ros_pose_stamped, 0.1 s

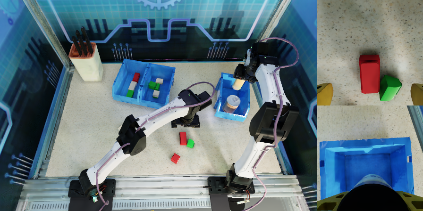R 476 -408 191, 47 -13 -87, -28 -96 -1, 43. L 258 -114 91, 5 -4 -100, -3 -100 4, 73. Camera -118 22 918, 51 -2 -86, -2 -100 1
right_pose: {position: {x: 0.4759, y: -0.4078, z: 0.1909}, orientation: {x: 0.958, y: -0.136, z: 0.251, w: 0.032}}
right_gripper: {position: 0.0431}
left_pose: {position: {x: 0.2580, y: -0.1141, z: 0.0913}, orientation: {x: 0.999, y: -0.015, z: 0.024, w: 0.018}}
left_gripper: {position: 0.0728}

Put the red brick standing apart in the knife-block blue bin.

right_pose: {position: {x: 0.4941, y: -0.4063, z: 0.1978}, orientation: {x: 0.954, y: -0.122, z: 0.272, w: 0.032}}
right_gripper: {position: 0.0000}
left_pose: {position: {x: 0.2431, y: -0.1105, z: 0.0797}, orientation: {x: 1.000, y: -0.006, z: -0.002, w: -0.001}}
left_gripper: {position: 0.0737}
